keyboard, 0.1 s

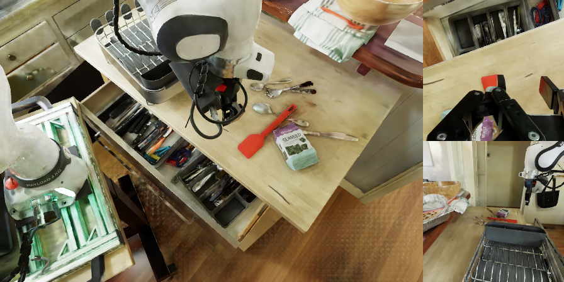R 27 575 369, -4 100 -7, -48 4 88, 43. Camera 778, 1 89 46, 100 -1 0

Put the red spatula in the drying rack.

> d12 f7 w5 q1 x1
